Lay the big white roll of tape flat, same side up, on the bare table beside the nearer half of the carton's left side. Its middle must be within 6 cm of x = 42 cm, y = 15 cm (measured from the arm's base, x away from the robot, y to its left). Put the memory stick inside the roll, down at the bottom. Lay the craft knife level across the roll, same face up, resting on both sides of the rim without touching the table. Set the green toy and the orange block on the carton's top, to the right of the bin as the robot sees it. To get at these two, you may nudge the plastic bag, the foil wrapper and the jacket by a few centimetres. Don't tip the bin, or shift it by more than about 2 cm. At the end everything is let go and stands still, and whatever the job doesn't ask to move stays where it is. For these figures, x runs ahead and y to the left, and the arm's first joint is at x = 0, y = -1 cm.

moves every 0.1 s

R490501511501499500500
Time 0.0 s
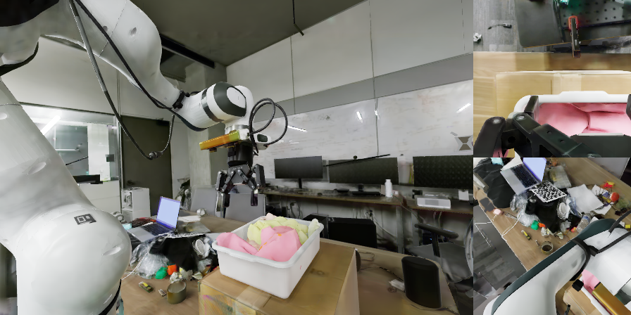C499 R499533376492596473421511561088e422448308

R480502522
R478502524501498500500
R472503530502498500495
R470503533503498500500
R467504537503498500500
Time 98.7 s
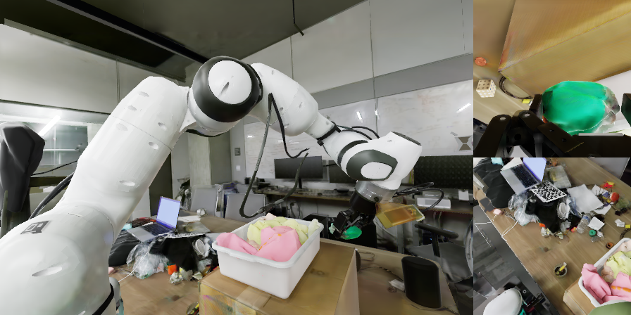C499 R584568411479585548408500461080e489471346

R487537507
R486533508
R487528509
R488524509
R489521509
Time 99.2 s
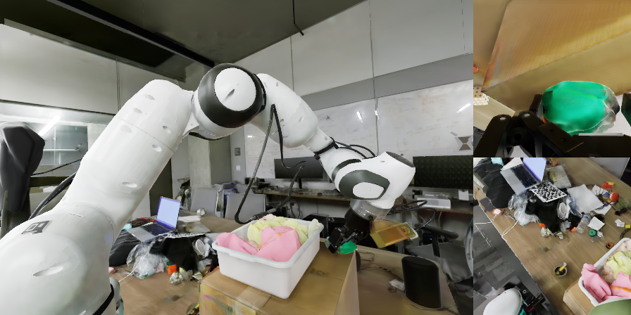C499 R580579413479585548408499461080e490473347

R491515507
R492513506
R493511505
R493511505
R493512505
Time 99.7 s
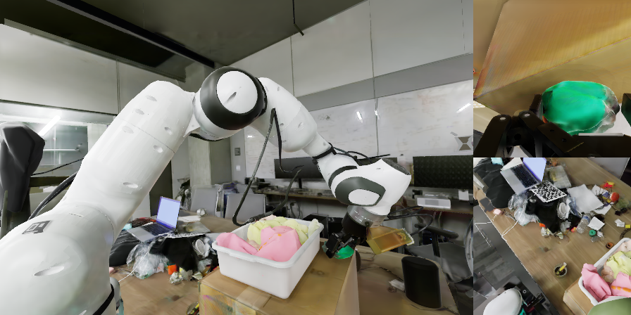C499 R578583414479585548408500461080e491474348

R494510505
R493510505
R493510505
R494508505
R495506504
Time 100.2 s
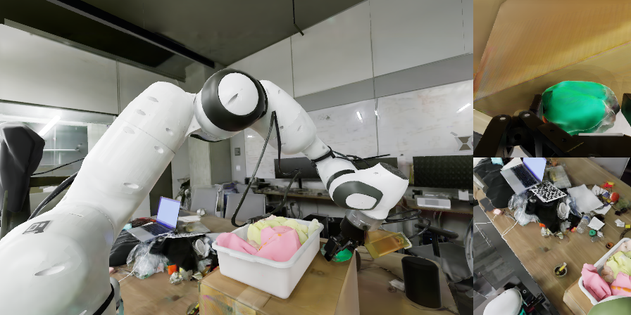C499 R577586415479585548408500461080e491474348

R496505504
R496503503
R496503503
R496503502
R497501501
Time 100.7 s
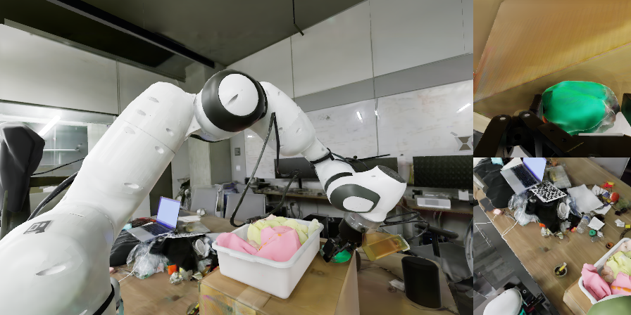C499 R577587416480584550407500463080e491474349

R498499499
R499497498
R499496498
R499496498
R499497499
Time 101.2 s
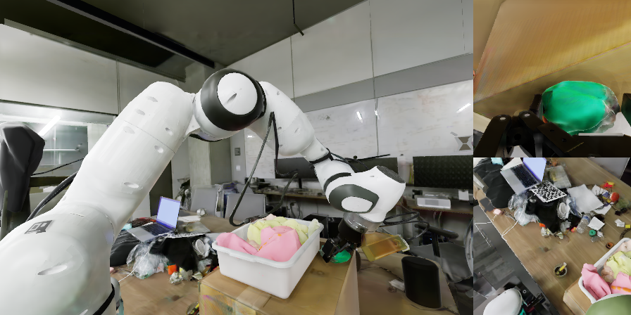C499 R577587416481585550407501463080e490474349

R499499500
hold
hold
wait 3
R500500500500500500514
R500500500500500500508
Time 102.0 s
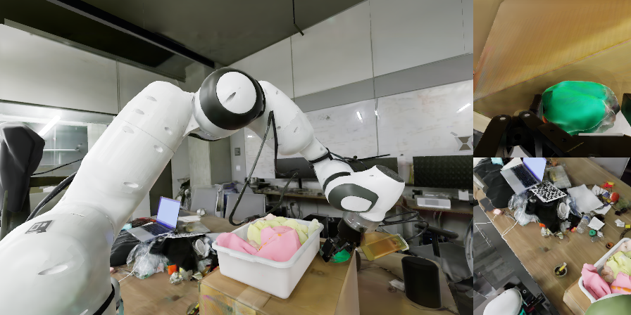C499 R576587415481585550407501463083e490473349

R500500500500500500508
hold
hold
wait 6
R504486491
R507471483
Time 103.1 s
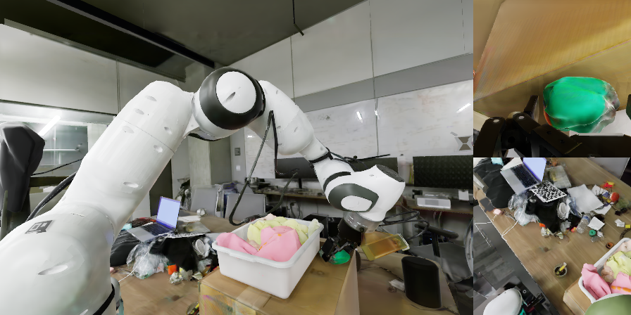C499 R577586415481585550407501463088e489473348

R510450475
R511433471
R510422477
R508418486
R502420499497500502500
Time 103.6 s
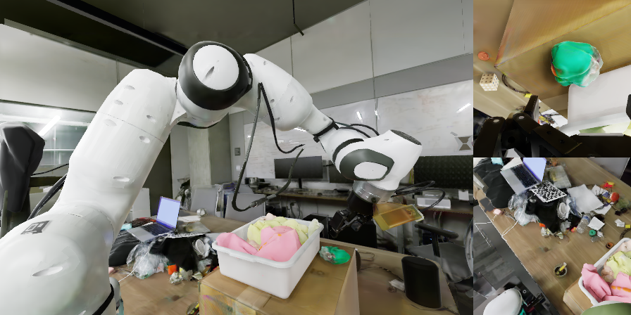C499 R581564408482584552407503463088e485466344

R497423509496500502500
R482437521494503502495
R468450531492505502495
R459471534491507502495
R455487532491507501500
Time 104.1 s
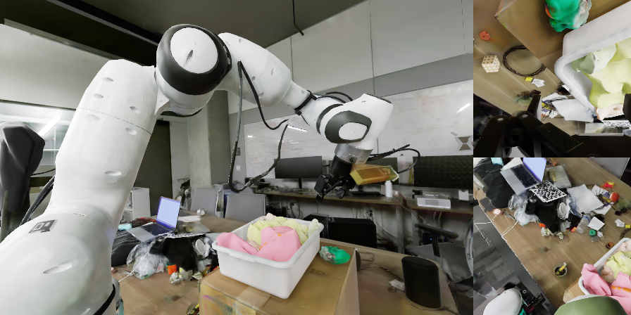C499 R573539419483585550406501466083e475459343

R456499527491508500500
R468504515492507500500
R469505514492507499500
R469504515493507499500
R465503519493508499500
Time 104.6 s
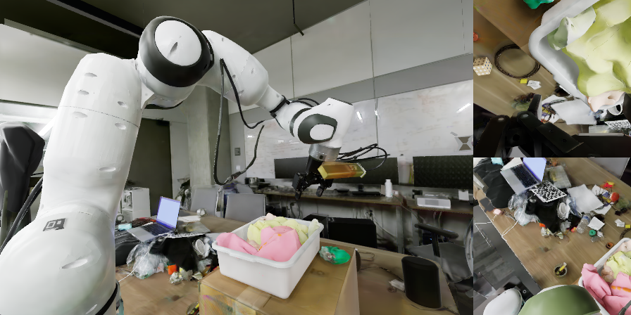C499 R560539429485588546404498472082e466455343

R471502515493507499500
R470501516493507498500
R469501517493507498500
R466501521493508498500
R472501517494506498500
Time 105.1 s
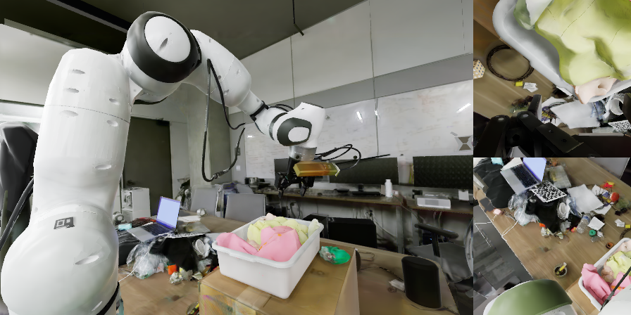C499 R548539437487590542403497477082e460452343

R472500518494506497495
R471500519494507497495
R468500522493508497500
R474500518494507498500
R473500519494507498500
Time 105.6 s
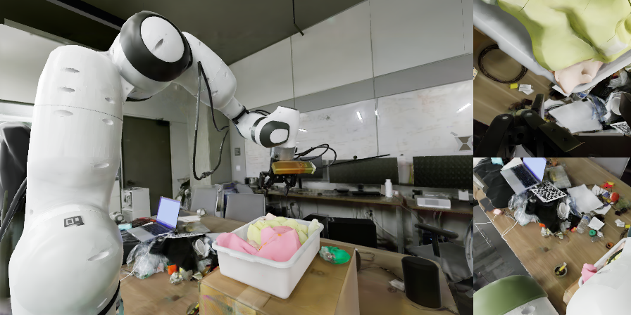C499 R535539447490592537402496483077e455451343

R473500520494507497500
R470500523494508497500
R476500519495507497500
R474499520495507497500
R474499521495507497500
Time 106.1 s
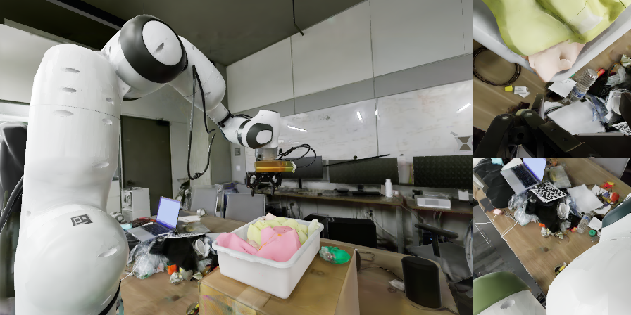C499 R524539454492594533401496489077e452450344

R470499524494508497500
R476499521495507497500
R475500522495507497500
R475501523495507497500
R472502526495508497500
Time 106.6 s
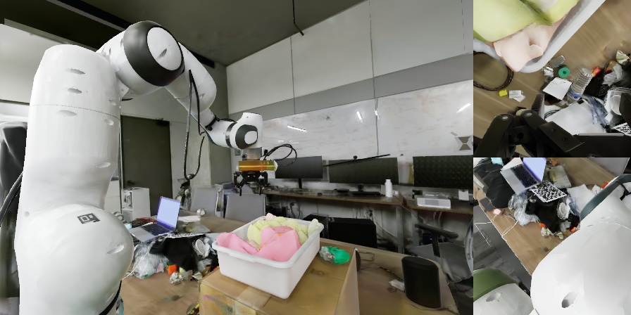C499 R510540462495596528400496495077e449450346

R478502524496507497500
R477504526496507497494
R477506528495508497494
R474508531495508497500
R480507529496507497500
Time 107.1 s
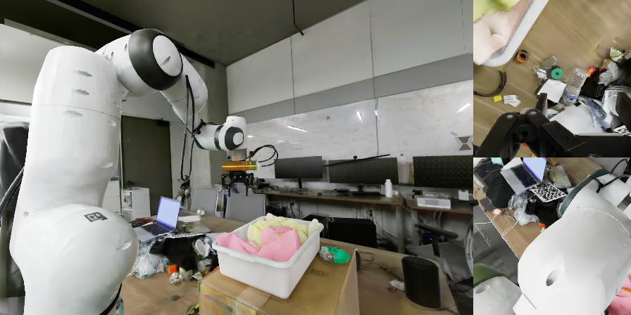C499 R497541469498597523400497502071e447450348

R479509530496507498500
R478511530495508498500
R474513532495508498500
R480511528495507498500
R478513528495507498500
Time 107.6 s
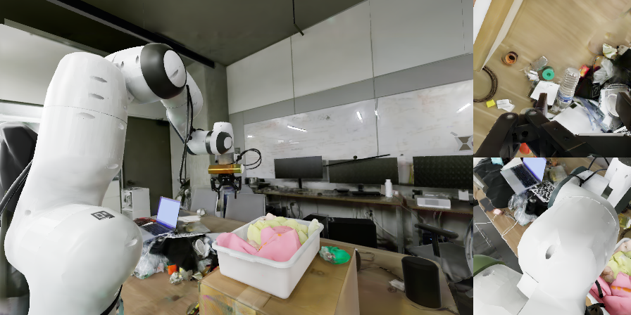C499 R485545477499598519400498508071e447452354

R477514527495507498500
R473516528495508498500
R479514524495507498500
R477516524498507498500
R477518525500507497500
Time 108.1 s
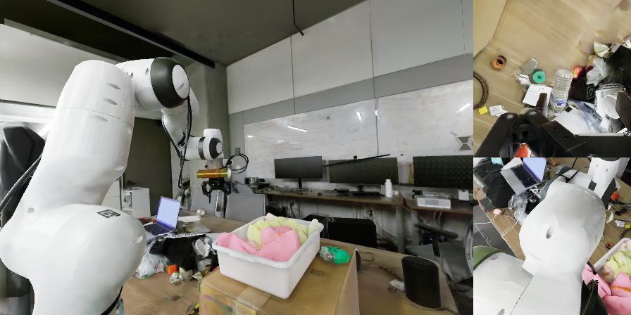C499 R475550483501599516401499514071e447455359

R474521526502507497500
R479518524502505497500
R477521524503505497494
R477524523504506497494
R473527524505506496500
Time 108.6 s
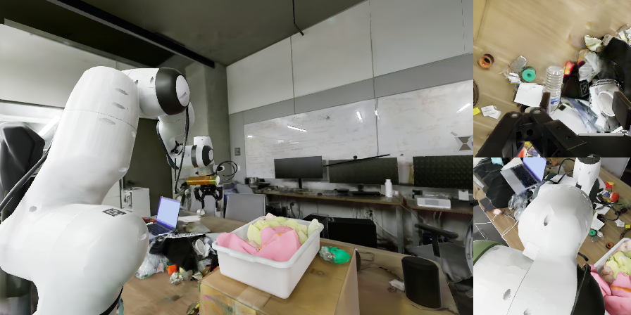C499 R463558490503598518402500519065e445457364

R478524519504505497500
R476526518504505497500
R476527518504506497500
R474531519505506497500
R479526516504505497500
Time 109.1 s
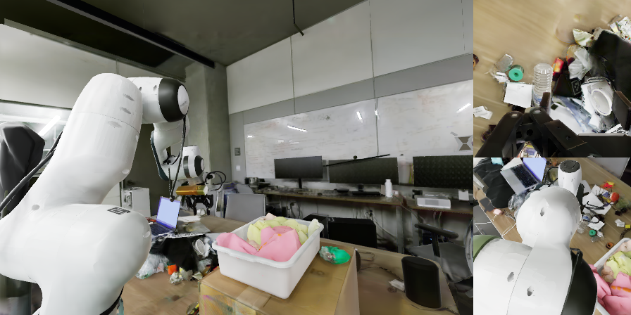C499 R451567494506597522403501523065e443460369

R479529515504505497500
R479530515504505497500
R476534517505506497500
R480529515504505498500
R479531515504505498500
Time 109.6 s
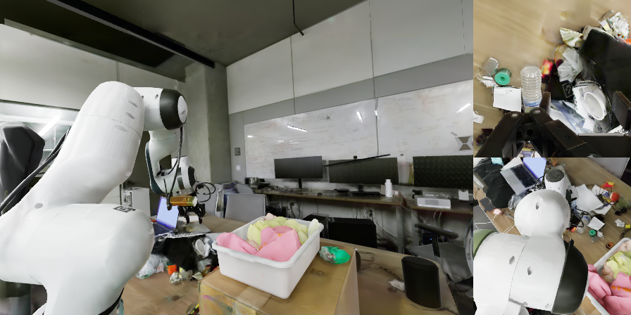C499 R441578497508596525404501527065e440464375

R479533515505505497500
R476536516505506497500
R480531514504505498500
R478532514504505498495
R478532516505505498495
